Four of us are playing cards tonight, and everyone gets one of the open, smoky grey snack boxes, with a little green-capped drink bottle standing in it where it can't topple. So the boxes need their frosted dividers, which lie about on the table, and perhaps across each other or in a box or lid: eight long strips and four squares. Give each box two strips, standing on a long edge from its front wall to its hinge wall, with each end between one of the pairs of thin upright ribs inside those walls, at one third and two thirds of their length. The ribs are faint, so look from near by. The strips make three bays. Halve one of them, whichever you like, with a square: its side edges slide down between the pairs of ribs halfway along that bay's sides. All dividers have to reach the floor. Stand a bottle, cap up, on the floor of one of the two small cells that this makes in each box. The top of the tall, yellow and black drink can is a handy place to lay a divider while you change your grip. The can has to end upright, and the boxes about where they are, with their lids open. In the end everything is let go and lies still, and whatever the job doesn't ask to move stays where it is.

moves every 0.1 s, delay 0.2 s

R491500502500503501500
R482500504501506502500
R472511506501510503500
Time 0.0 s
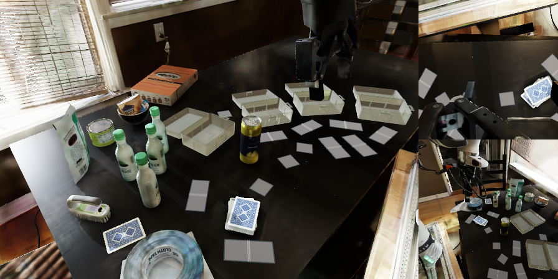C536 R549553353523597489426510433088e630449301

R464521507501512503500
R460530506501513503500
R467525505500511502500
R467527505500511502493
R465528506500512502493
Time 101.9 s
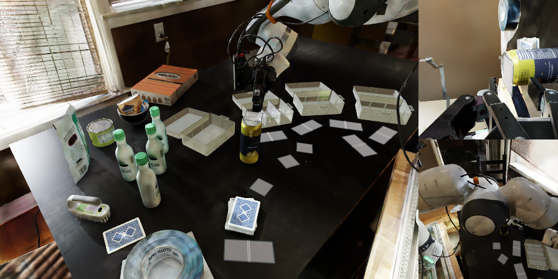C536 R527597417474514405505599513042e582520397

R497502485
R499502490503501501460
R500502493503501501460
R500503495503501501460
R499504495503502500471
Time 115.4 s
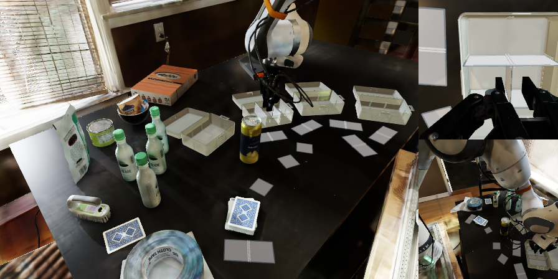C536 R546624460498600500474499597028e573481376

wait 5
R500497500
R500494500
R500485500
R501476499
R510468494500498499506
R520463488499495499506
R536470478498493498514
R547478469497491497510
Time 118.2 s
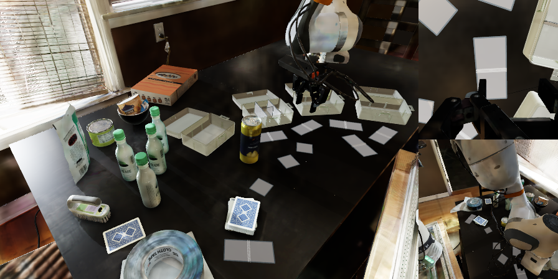C536 R577618448499600500453500588064e586467371

R511495486500496499500
R508494488
R506493489
R504493490
R504493490
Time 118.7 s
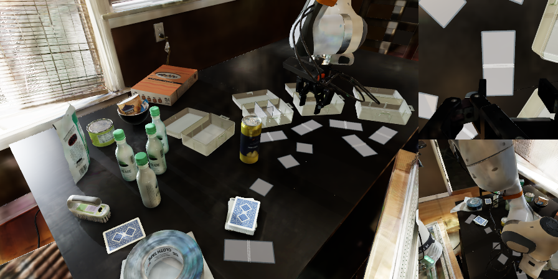C536 R579619447500600500450500587064e587467371

R504493490
R504493491
R503494494
R501497497
hold
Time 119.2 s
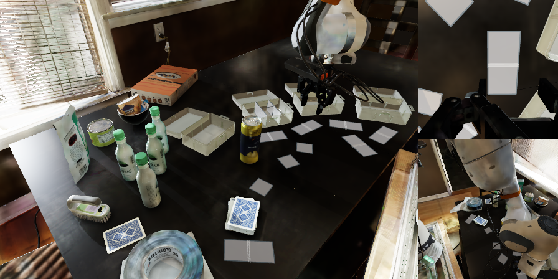C536 R580617445500600500448500586064e588465370

hold
R499503501
R500502502
R500502502
R500502502
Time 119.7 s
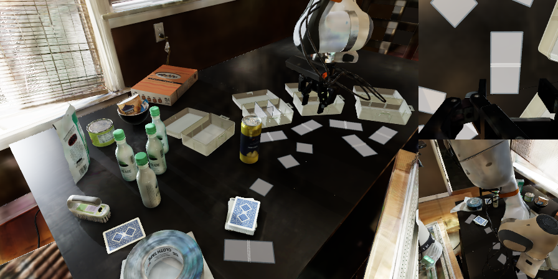C536 R580616444500600500448500586064e589464369

R500502502
R500502502
R500502502
R500502502
R499517502
R498529502
R497537502
R497534503
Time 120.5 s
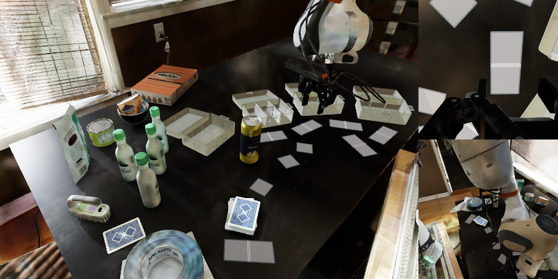C536 R580618444500600500449500586064e589465369

R497530505
R497524506
R497520506
R497516506
R497514505
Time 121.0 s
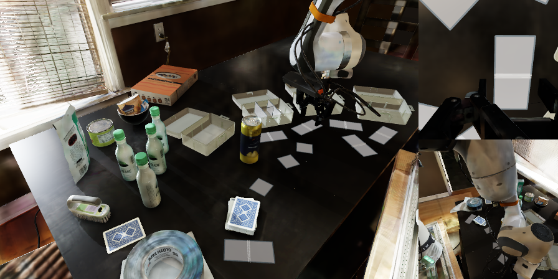C536 R581629443502600500448501586064e586471376

R497512505
R497511505
R497510505
R498509504
R498508504
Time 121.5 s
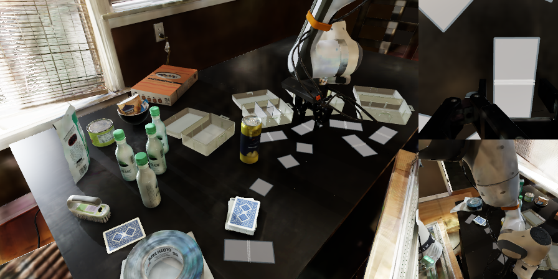C536 R580633443502600500449501586064e586475379

R498506504
R498504504
R498502504
R498501504
R498501504
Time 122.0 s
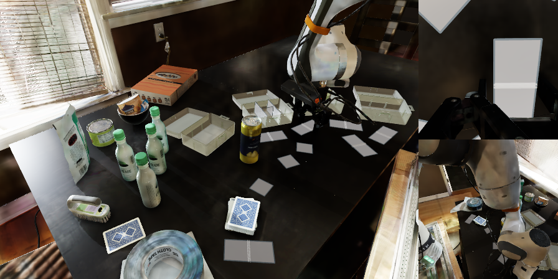C536 R580635444502600500449501586064e586476380

R498501503
R499501502
hold
hold
hold
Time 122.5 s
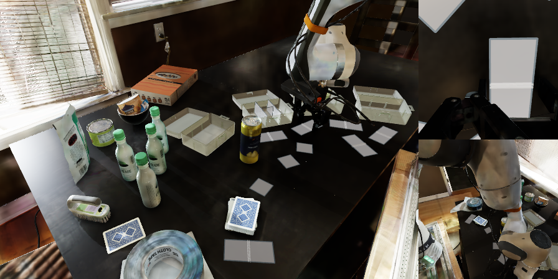C536 R580636445500600500449500586064e586477380

hold
hold
R500499499499499500460
R500499499499499500460
R500499499499499500460
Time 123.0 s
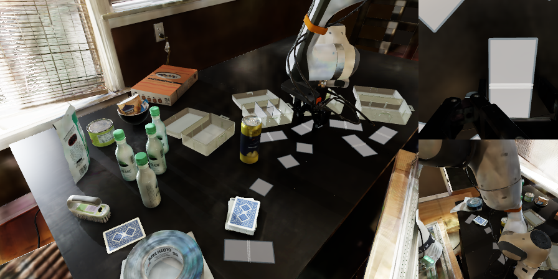C536 R580636445500600500449500586062e586477380

R500498497499500500460
R500499496499500500460
R500498496499500500460
R500498496
R500498496
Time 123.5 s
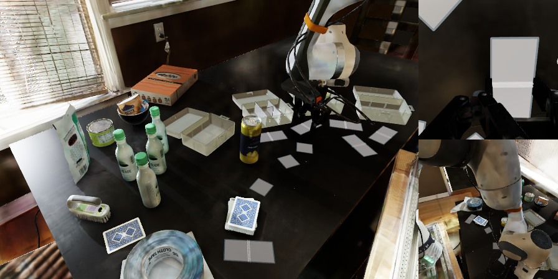C536 R580635445500600501448499586051e586476380

R500498496
R500498496
R500491496
R500484496
R497471494499492500490
R495459491499484500490
R491451486499477499490
R488448480499473499490
R486449476500472498490
R485451473500472498490
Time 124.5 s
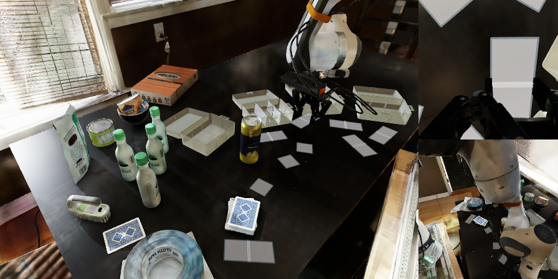C536 R577627446498600500437499577051e587471376

R485452472500472498490
R485453472499471498490
R484455472500471498490
R482456473500471498490
R480459471500472498490
